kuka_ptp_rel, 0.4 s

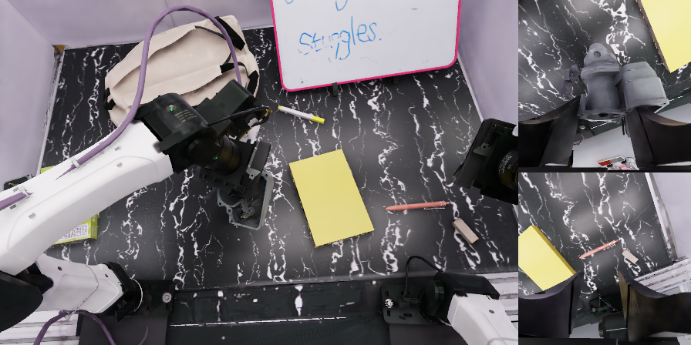R joints -4 51 58 -64 6 14, 197 -331 206, 54 -17 -82, -34 -94 -3, 53. L joints -47 92 78 -62 -2 -25, 204 76 146, 20 -16 -97, -36 -93 8, 63. Camera 9 -19 717, 36 8 -93, 2 -100 -8

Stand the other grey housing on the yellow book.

R: PTP_REL {A1 -4.45, A2 -2.21, A3 -1.41, A4 2.14, A5 -2.36, A6 -5.04}
R: GRIP(53.0)
L: PTP_REL {A1 -5.81, A2 3.89, A3 2.13, A4 -4.98, A5 -12.77, A6 0.75}
L: GRIP(21.8)
